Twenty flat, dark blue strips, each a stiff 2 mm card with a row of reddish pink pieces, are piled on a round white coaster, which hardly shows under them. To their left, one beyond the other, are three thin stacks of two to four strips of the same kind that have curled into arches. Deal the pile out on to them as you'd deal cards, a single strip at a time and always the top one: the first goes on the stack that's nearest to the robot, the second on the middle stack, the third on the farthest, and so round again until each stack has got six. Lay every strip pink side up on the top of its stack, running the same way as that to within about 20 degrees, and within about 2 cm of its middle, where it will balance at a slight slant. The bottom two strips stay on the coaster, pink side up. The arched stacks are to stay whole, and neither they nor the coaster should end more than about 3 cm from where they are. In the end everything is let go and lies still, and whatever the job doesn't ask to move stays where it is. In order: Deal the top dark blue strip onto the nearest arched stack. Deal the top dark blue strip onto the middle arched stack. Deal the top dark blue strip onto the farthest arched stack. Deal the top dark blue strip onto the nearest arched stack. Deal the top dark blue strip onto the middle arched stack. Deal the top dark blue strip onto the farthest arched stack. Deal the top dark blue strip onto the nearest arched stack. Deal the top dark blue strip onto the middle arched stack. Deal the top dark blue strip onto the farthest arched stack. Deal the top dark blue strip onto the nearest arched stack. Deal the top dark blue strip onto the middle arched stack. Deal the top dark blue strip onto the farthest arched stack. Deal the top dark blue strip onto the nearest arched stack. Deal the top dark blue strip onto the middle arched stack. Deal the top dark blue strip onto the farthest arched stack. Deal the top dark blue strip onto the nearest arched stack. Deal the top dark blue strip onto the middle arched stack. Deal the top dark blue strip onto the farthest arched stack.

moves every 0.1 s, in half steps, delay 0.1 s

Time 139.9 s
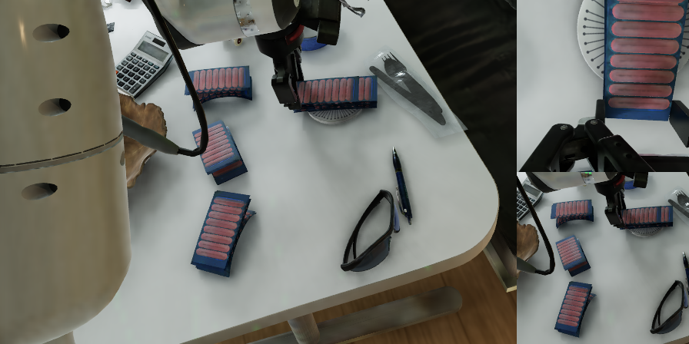C551 R474673418500600500489500401058e469532328

R500500500500500500489
R500494500500500500489
R500488500500500500489
R500476500
R500466500
R499464497
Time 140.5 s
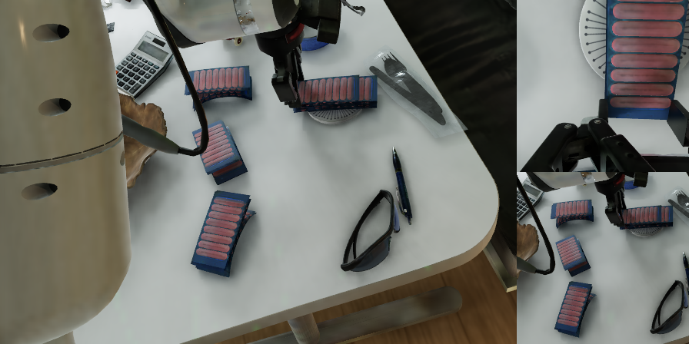C551 R474673419500600500489500401056e469532328

R498464496
R496470492
R494478491
R495482489
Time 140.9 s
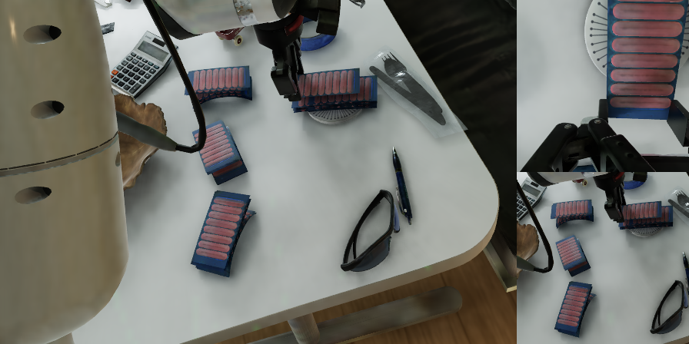C551 R475670419501600500489500401056e468531328

R495486489
R495486489
R497486491
R498490489
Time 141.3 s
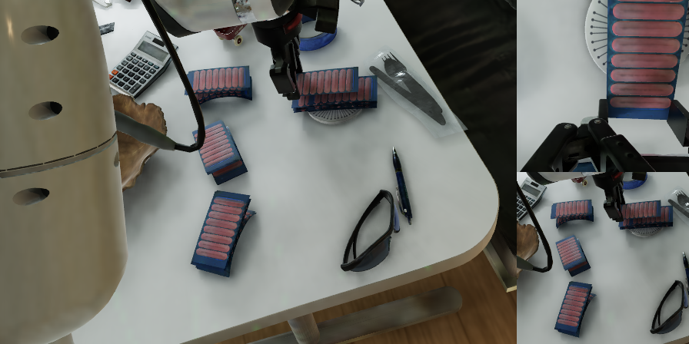C551 R474669419500600500489500401056e468530327

R499494490
R499498490
R499500494
hold
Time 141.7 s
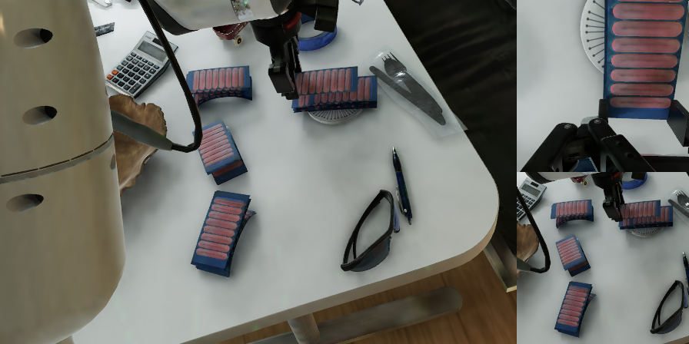C551 R474668418500600499489499401056e468529326

hold
R499502504
R501502506
R501502506
R501502506
R501502506
R501502506
R501502506
R487494501501512498490
R475486498499522497490
